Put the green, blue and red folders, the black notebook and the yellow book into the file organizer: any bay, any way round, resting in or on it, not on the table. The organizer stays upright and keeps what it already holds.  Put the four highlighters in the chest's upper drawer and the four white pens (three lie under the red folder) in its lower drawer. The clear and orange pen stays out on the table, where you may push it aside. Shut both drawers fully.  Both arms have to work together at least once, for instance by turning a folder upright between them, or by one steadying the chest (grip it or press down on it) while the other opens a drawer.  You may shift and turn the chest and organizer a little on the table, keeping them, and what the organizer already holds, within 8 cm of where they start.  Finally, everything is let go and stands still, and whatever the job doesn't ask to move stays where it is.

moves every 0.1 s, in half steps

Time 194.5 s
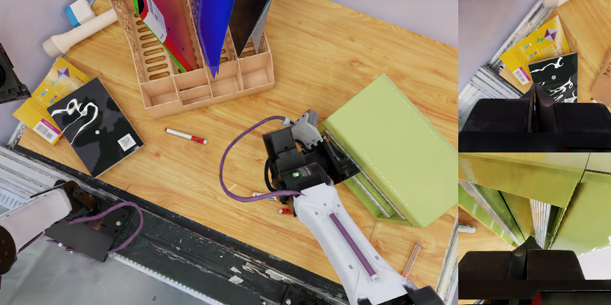C581 R571658270582542539536409520000 L390650306484590540593500538000

hold
hold
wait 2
R486512481500502503500
R471522459498506504500
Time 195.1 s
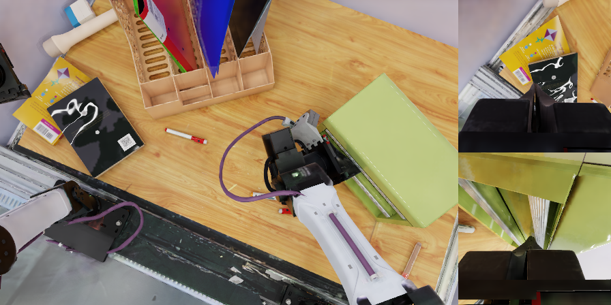C581 R571657269583539539535408518000 L390650306484590540593500538000

R448528447484500512514
R431540444468496521506
R414554461442486543506
R411562475424482559500
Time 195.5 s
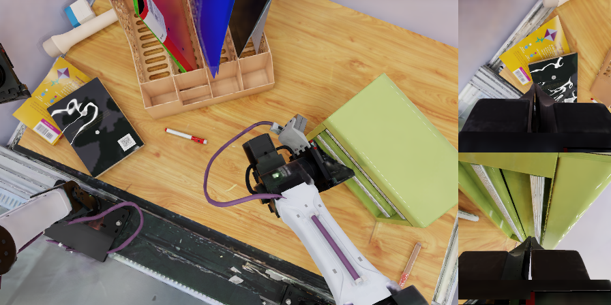C581 R563653267583540540533408522004 L390650306484590540593500538000

R413572481412482573505
R409576479405480580505
R408578475400476581507
R410578471398474581505
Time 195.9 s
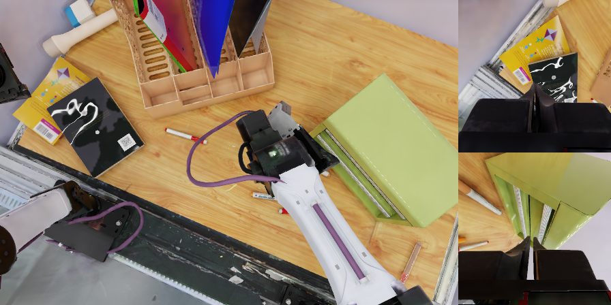C581 R554653273568566532550427546009 L390650306484590540593500538000

R410574471399472579509
R407570471400468581506
R412568474406464581512
R416564475410462580508
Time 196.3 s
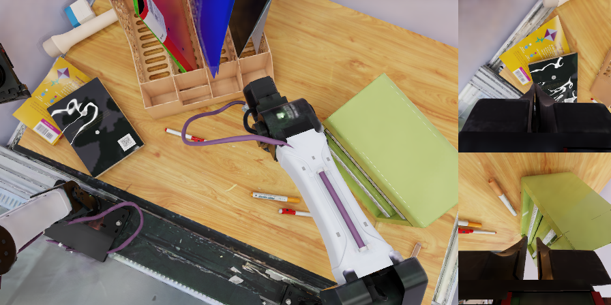C581 R549656279548586516556456570021 L390650306484590540593500538000

R429560478424464574513
R435558478432464568507
R442554474446472559509
R445548474456480553505
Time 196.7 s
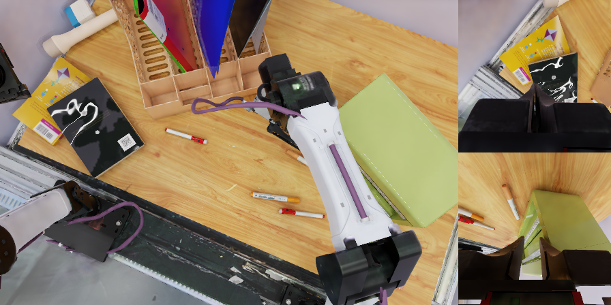C581 R548659283534594503551479584032 L390650306484590540593500538000

R444544470465488545500
R448542472472494541500
R452542473475496538500
R452542473477498537500
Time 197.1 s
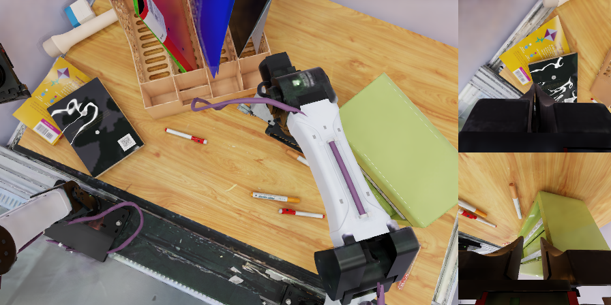C581 R547659282531595500548484586034 L390650306484590540593500538000

R453542475478498538500
R453542475478498536500
R453540475480500534500
R456534478483502532500
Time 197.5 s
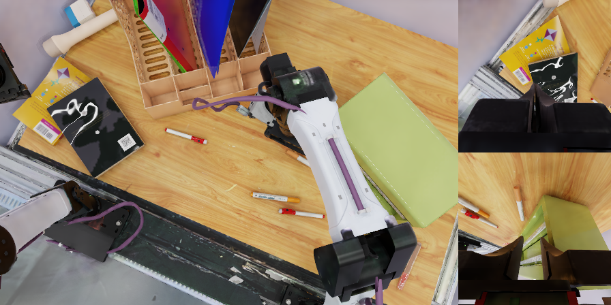C581 R546662281527596496547490588034 L390650306484590540593500538000

R457524479487502530500
R460514482491504526500
R461508484493504522500
R465506485495502518500
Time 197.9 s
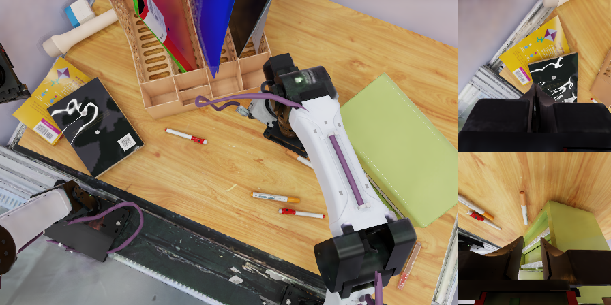C581 R545664281522597493549496587034 L390650306484590540593500538000

R470506487496502517500
R475504490498502513500
R482502492500502508500
R488498492
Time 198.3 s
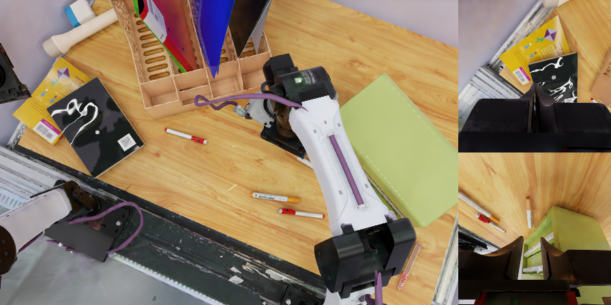C581 R542665280516598491549500587034 L390650306484590540593500538000

R496496496
R499492499
R500490500
R500490500
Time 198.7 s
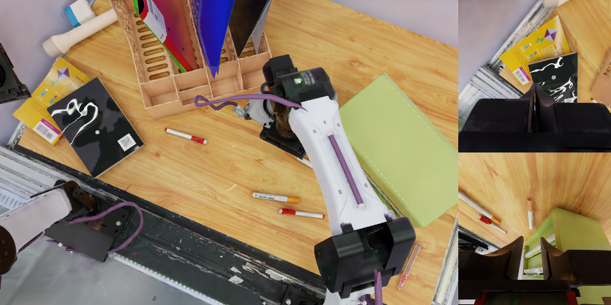C581 R542666279515598490550501587034 L390650306484590540593500538000

R500492500
R500492500
R501492501
R499494501
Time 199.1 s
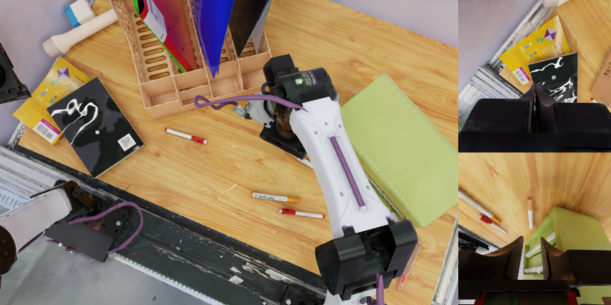C581 R542665279515598491550500586034 L390650306484590540593500538000

R499498501
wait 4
R501524510504500502500
R500550518510500502500
R505578509508500503493
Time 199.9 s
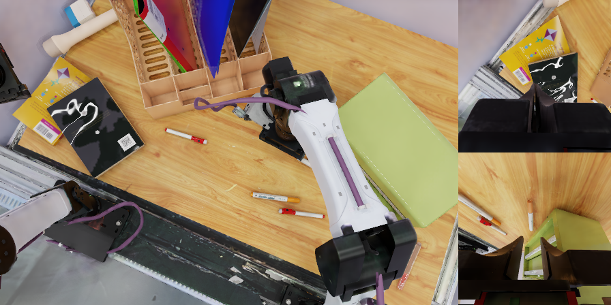C581 R542668279515598492550500587034 L390650306484590540593500538000

R508592503507500502493
R508584500504500502494
R505570503
R504554507504500502500
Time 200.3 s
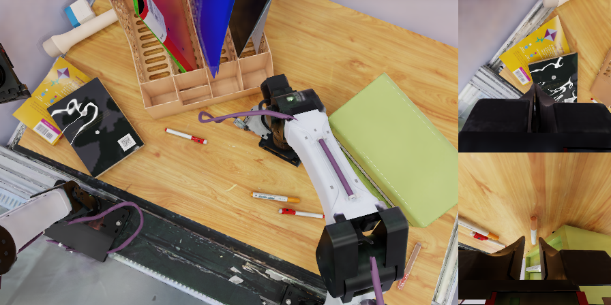C581 R542680276515598491550500587028 L390650306484590540593500538000

R504548504
R505540503500500500500
R507542496
R507534493
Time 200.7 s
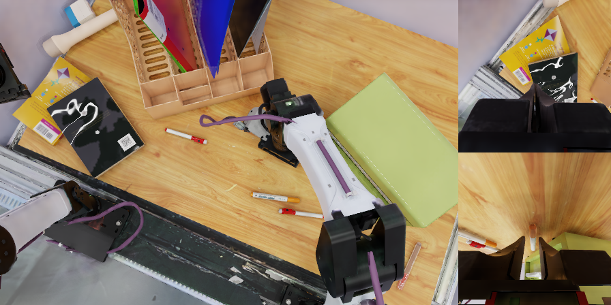C581 R542684277515599493550499587028 L390650306484590540593500538000

R507530493493500498500
R507524496493500498500
R507522496493500498500
R506522498
R506522498
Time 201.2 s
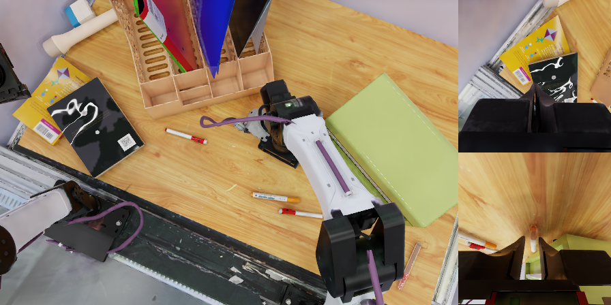C581 R542684276515599493550499587028 L390650306484590540593500538000

R504522499
R504516499
R503512500
R503512500
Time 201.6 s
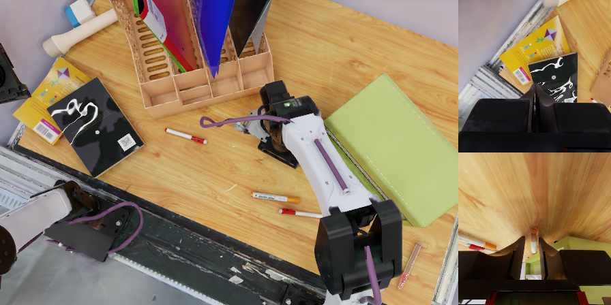C581 R543685276515598491550500587028 L390650306484590540593500538000

R503512500
R503512500
R503512500
R503510500
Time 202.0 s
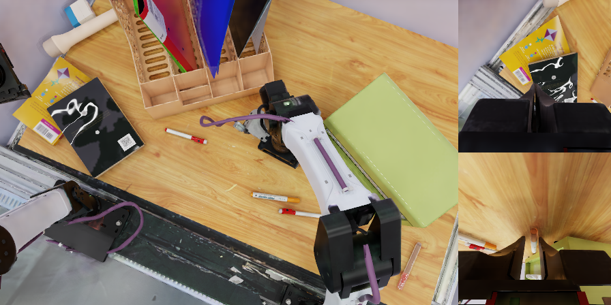C581 R543685276516598491550500587028 L390650306484590540593500538000

R503510500
R503510500
R503510500
R503510500
R503510500500500500472
R503512500500500500472
R502510496499500501483
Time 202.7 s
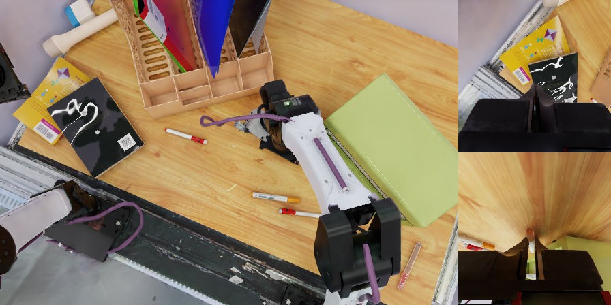C581 R543685277517598492550499587012 L390650306484590540593500538000

R500510494499500501489
R500510494499500501489
R500510494499500501489
R500510494
R500510494
R500510494
R500510494
R500510494
R500510494
R500510494
R500510494
R500510494
R500510494
R500510494
R500510494
R500510494
R501482483493502501490
R503454470489506499490
R472446471487518501490
R441440475489530499490
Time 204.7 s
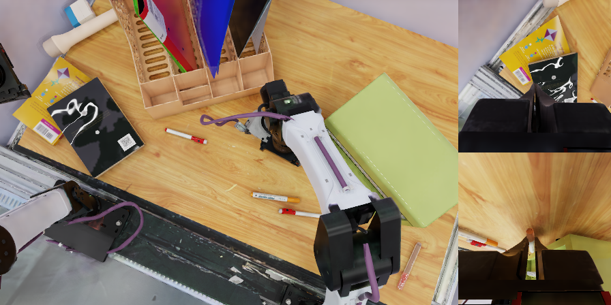C581 R543684275516598487553502585012 L390650306484590540593500538000

R395466487493532498490
R361496482493530498490
R340502468496510498490
R338492462501494499490
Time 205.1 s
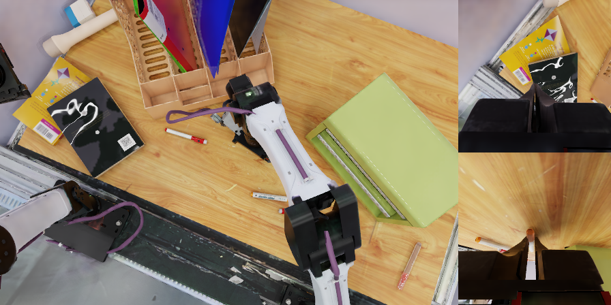C581 R524685276517597485559502581012 L390650306484590540593500538000

R355476466508484503490
R365476478514478506490
R412492485511486506490
R449506494508494506490
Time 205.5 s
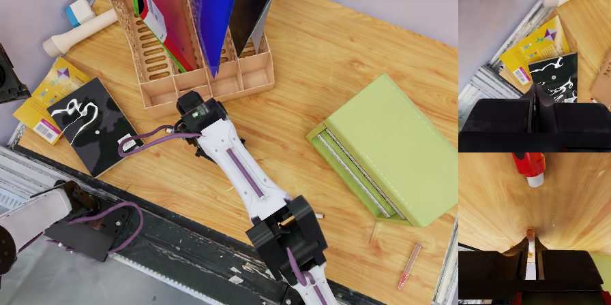C581 R506685272518598490548500588012 L390650306484590540593500538000

R479504497505502503490
R490502498
R490502498
R490502498
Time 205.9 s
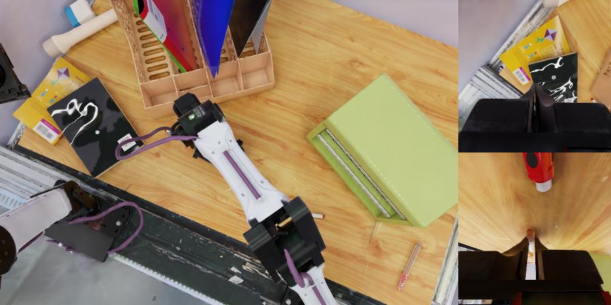C581 R505685271518598490548500588012 L390650306484590540593500538000

R490502498503502503514
R492504500503502503510
R492504500503502503508
R493504504
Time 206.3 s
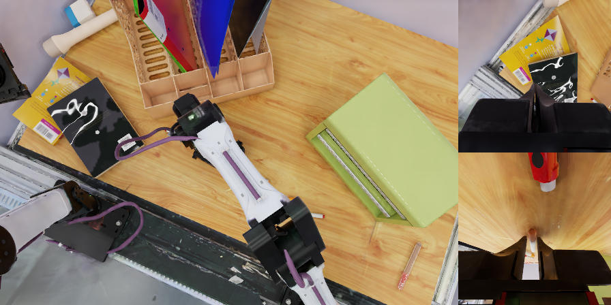C581 R505685270517598489549501587021 L390650306484590540593500538000

R493504504
R493504504
R494504505
R493504504
R493504504
R493504504
R494504505
R494504505
R494504505
R493504504
R493504504
R505472493500504497500 L534494496501512499500
R514442482496506490500 L570488491503524495500
R492456461497512470504 L597482489506534495500
R467474441500514452500 L611480484506540492500
R465484416519516440507 L612486481505538490500
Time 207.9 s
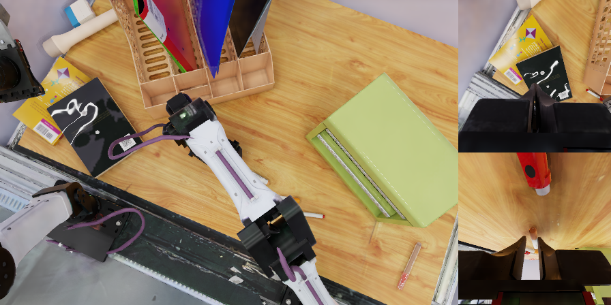C581 R502685269526596490554494584024 L402645306491587548598499521000

R470484382534512433505 L609490481503536489500
R523464394548514436506 L630490481505542488500
R559454431561518448500 L650484482509550486500
R596444481572520460500 L668480481512556487500
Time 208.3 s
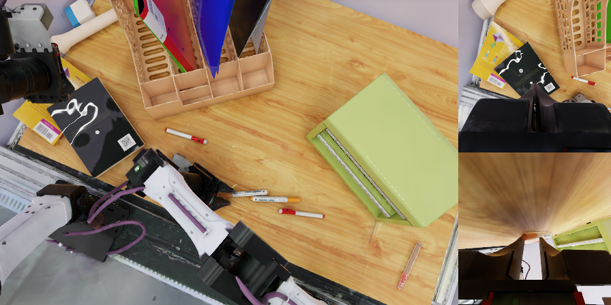C581 R501684252554584501545470584030 L422641305507585553600495495000

R500500500500500500500 L500500500500500500500
R500500500500500500500 L500500500500500500500
R454510517488494513500 L467502508500488503500
R484500501491496505500 L516500497500508503500
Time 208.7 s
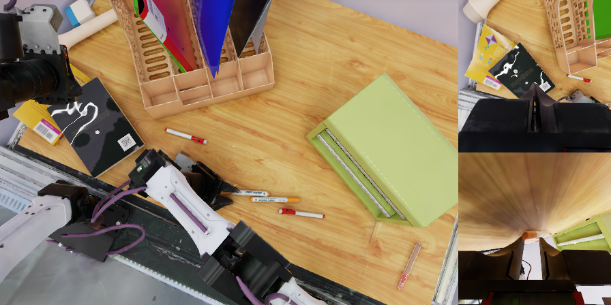C581 R502684253556583503546466582030 L424641305509584553600494493000

R492498497496498504500 L519500497500510500500
R492500497496498504500 L507500499
R492500497496498504500 L504500499
R492500497496498504500 L504500499
R492500497496498504500
R492500497496498504500
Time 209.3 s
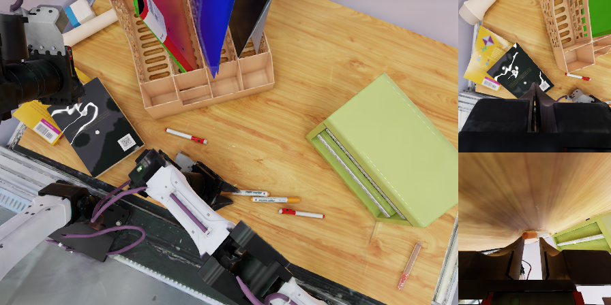C581 R502684253556583503546466582030 L426641305510584553599494491000

R492500497496498504500
R492500497496498504500
R492500497496498504500
R492500497496498504500
R509480492514506498500 L534496502504504496500
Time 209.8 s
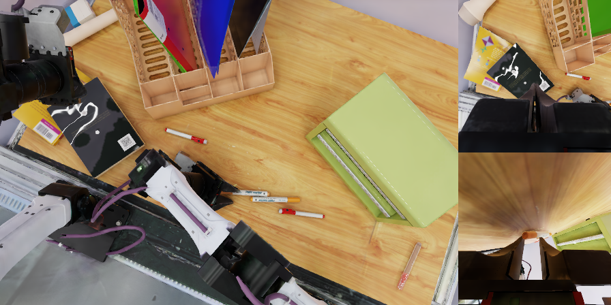C581 R502684253556583503546466582030 L426641305510584553599495490000

R526458487533516492500 L565490504510506494500
R555440486550518484500 L592486504515510490500
R574426493563518481500 L596482508519508488500
R590414511574510477500 L614478511525512486500
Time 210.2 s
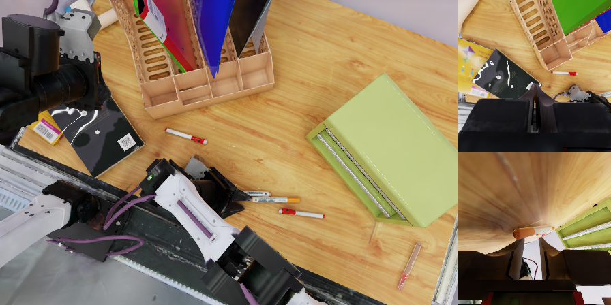C581 R512683248563577508548452573030 L441639303521581555597491476000

R599404527579504475500 L634478512526516485500
R609402545584500471500 L655478509528522483500
R617408553584498468500 L664478512528524480500
R624418561581500465505 L666478512528526480500
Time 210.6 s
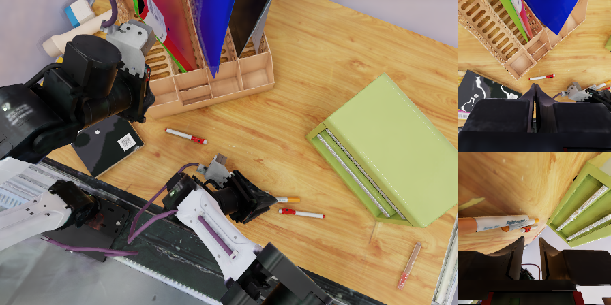C581 R528676250573562528541427555031 L466637299538573556588489455000

R625422565580502464505 L671472514530528479500
R617424565577502463500 L673462514531528478500
R607424563576500465500 L679452515531530475500
R596428554568500469500 L682440515533532471500
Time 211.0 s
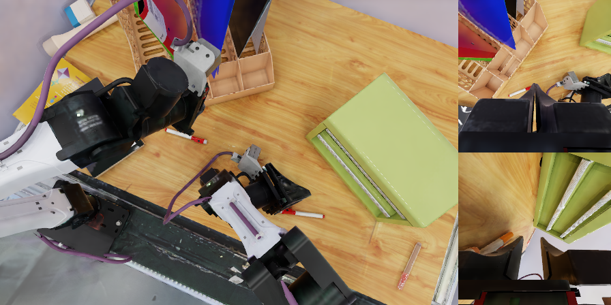C581 R546674255584540537529410532034 L491639296553567551576489436000

R588432548561502472500 L683436513534534469500
R556438536544500480500 L684440511533534471500
R527444524529496488500 L685442506531538472500
R506448516519492491500 L684444502530538473500
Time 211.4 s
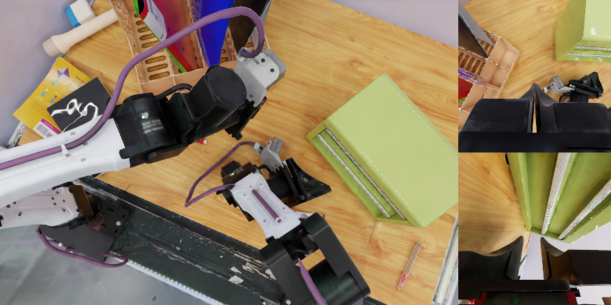C581 R556672258588529537524405518034 L517636295567557547561492421000

R499452511515492492500 L683446498530540473500
R499450511515492492500 L672448497527536476500
R498450513513492491500 L663450497524534476500
R498450513513492491500 L638454498521528479500
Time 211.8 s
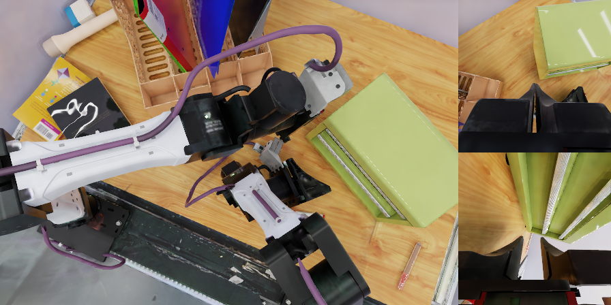C581 R556672258588529537524404517034 L541635293579549537545496411000

R498448513513492491500 L619458498517526480500
R499452511512492492500 L606460499515520481500
R498460510509492495500 L603460502512518481500
R498474507504494496500 L576464504509512484500
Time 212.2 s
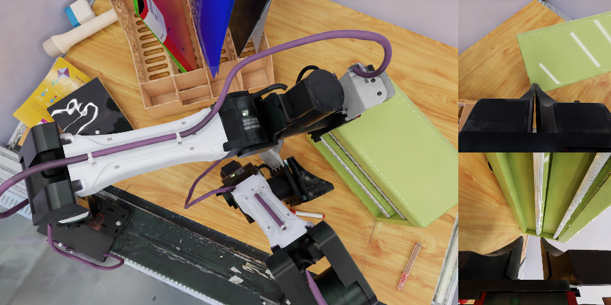C581 R556666260588524541522403511034 L556633292585543531535499406000

R499490501 L547470504506508486500
R500504497 L522472504506502489500
R502508496 L517470507506500489500
R503508497 L515470508505500488500
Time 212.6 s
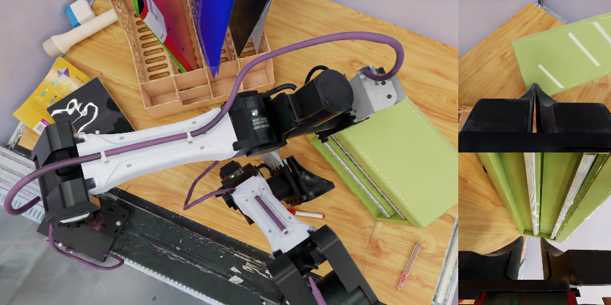C581 R556665260588523543520403511034 L559633292586543529532500405000

R503508497 L515470508503500489500
R501508499 L515472508503500489500
R501508499 L511478506503500492500
R501508499 L507488505
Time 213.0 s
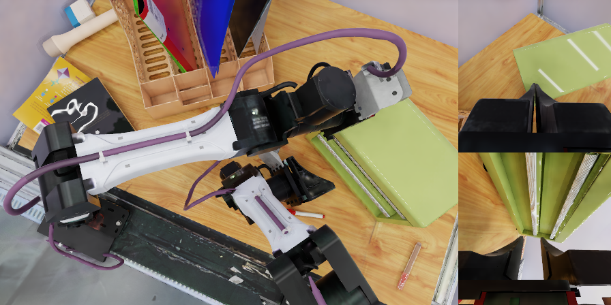C581 R556665260588523542520403512034 L561629292588538530532500405000

R500508500 L503502503
R500508500 L500508503
R500508500 L499508501
R500506500 L499506501
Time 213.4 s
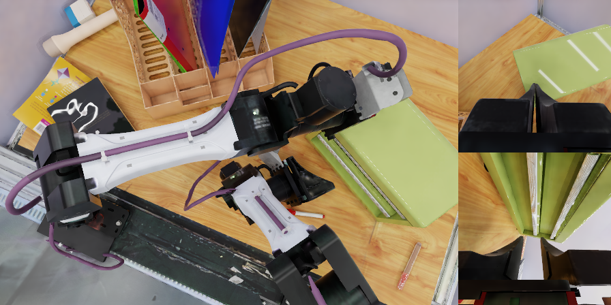C581 R556665260588523543520403512034 L561629292588537530532500405000

R500506500
hold
hold
hold
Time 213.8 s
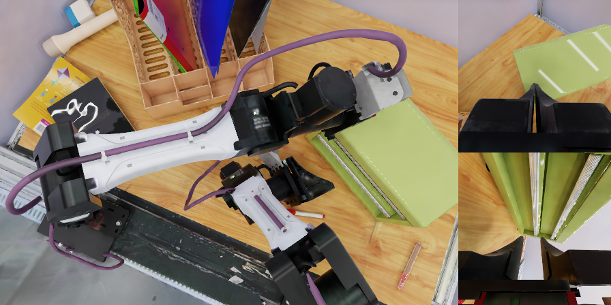C581 R556666260588523542520403512034 L561629292588537530532500405000

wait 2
R513508523503504500500 L502512506499498499500
R526514547507504499500 L505522512500496497500
R538514560507504499500 L506538510
R544506568510504499500 L504552507
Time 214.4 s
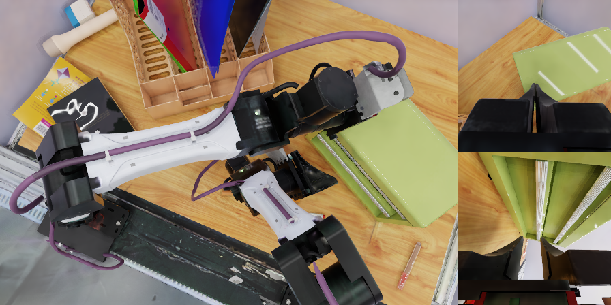C581 R560669264589525539521403512034 L562629293589535530532500405000

R542494562510500496500 L498566504497496503500
R539484553509498495500 L493574504497496505500
R536474543510498496500 L491560502495496507500
R535464536513498496500 L489546502497496505500
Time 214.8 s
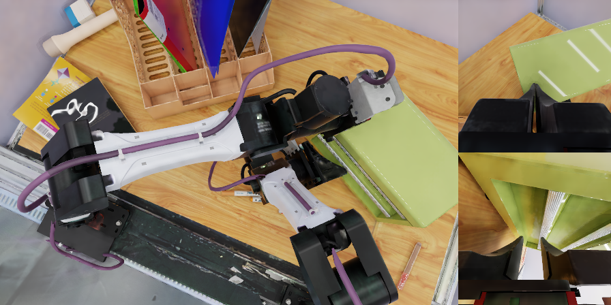C581 R566673269589525538521404516034 L563635293588536530532500405000

R523462525514500498500 L490532501497496505500
R520464517514504498500 L490534501497498505500
R518464514516506497500 L489532502497496505500
R515466511516506497500 L489532502497496505500
